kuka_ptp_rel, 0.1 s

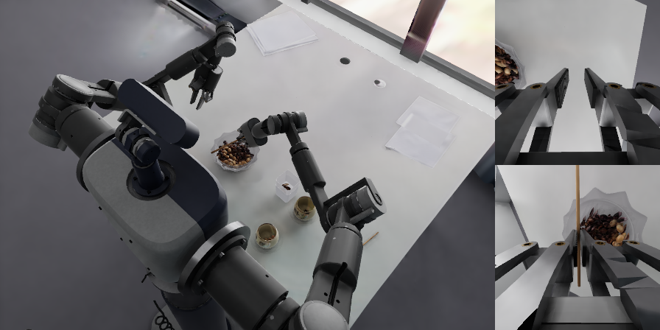R joints -30 108 24 -52 55 62 75, 463 238 112, 15 56 -82, -20 -79 -58, 4. L joints -130 -79 122 -97 -33 144 135, 439 445 163, -27 24 -93, -6 96 26, 25. Camera -158 -403 1240, 41 40 -82, 70 -71 0

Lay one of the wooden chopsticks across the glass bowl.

R: PTP_REL {A1 0.10, A2 0.49, A3 -0.61, A4 0.21, A5 0.20, A6 -0.56, A7 0.50}
R: GRIP(1.3)
L: GRIP(24.5)
